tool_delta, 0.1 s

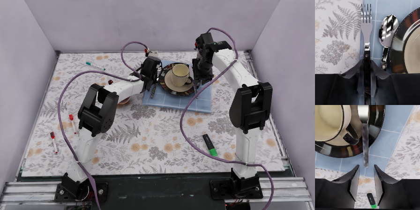R 204 723 564, -2 94 34, 100 0 6, 27. L -31 788 649, 4 58 82, 100 4 -8, 13. Camera 831, 1 86 52, 100 -1 0

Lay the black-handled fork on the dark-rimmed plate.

R506497483504513498499 L537541460503509494487
